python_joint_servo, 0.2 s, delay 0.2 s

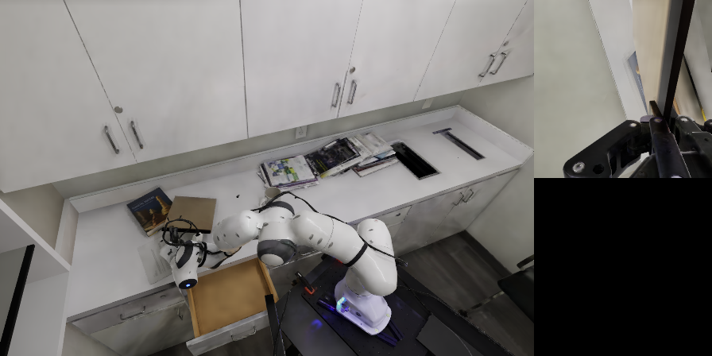R joints 39 66 0 -71 -110 123 64, 757 403 99, 95 -25 -20, -11 32 -94, 7. Camera -100 558 1185, 53 -47 -71, -67 -75 0
arm.servo_j([0.683, 1.157, 0.003, -1.231, -1.921, 2.146, 1.116])
arm.gripper.move(0.007)

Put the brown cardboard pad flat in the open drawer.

arm.servo_j([0.688, 1.119, 0.000, -1.289, -1.959, 2.131, 1.178])
arm.gripper.move(0.000)
